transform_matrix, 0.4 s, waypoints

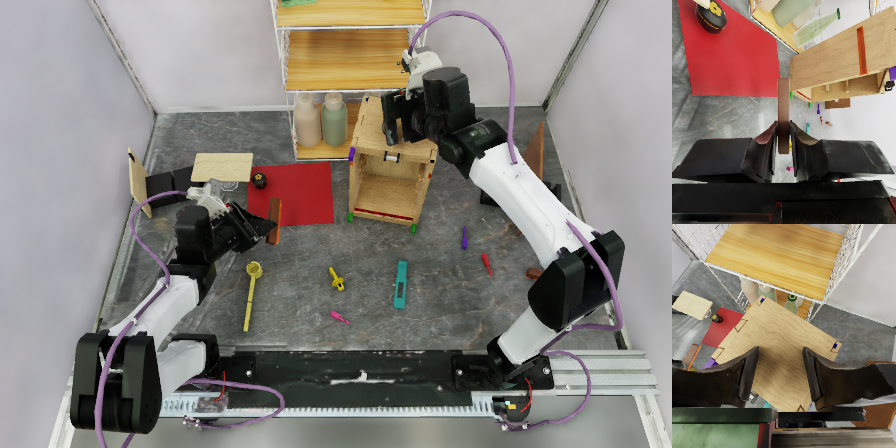R 434 -101 289, 82 34 -45, 38 -92 0, 70. L 292 183 118, 78 -51 -36, -7 -64 77, 17. Camera -189 12 955, 50 2 -87, 0 -100 -3
right matrix: 0.418 0.381 0.825 0.434 0.173 -0.925 0.339 -0.101 0.892 0.001 -0.453 0.289; gripper: 0.070
left matrix: 0.626 -0.067 0.777 0.292 0.571 -0.640 -0.515 0.183 0.532 0.765 -0.362 0.118; gripper: 0.017

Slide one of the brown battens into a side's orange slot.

right matrix: 0.444 0.407 0.798 0.432 0.195 -0.913 0.358 -0.099 0.874 -0.004 -0.485 0.277
left matrix: 0.652 -0.116 0.750 0.301 0.657 -0.408 -0.634 0.135 0.379 0.906 -0.189 0.167; gripper: 0.000
